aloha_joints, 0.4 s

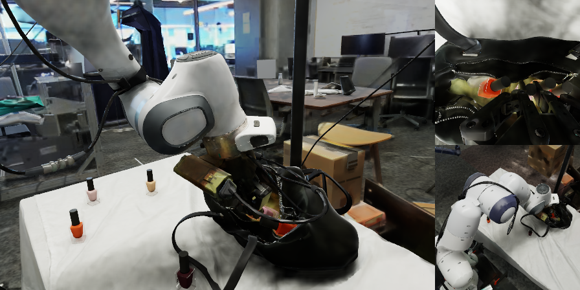R joints -6 31 3 -117 4 168 -11, 684 -38 89, 35 1 -94, -4 100 0, 17. Camera 319 -477 421, 51 80 -31, 84 -55 -4
[-0.107, 0.533, 0.053, -2.036, 0.071, 2.932, -0.191, 0.20]

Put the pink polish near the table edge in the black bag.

[-0.094, 0.532, 0.037, -2.038, 0.069, 2.932, -0.180, 0.00]
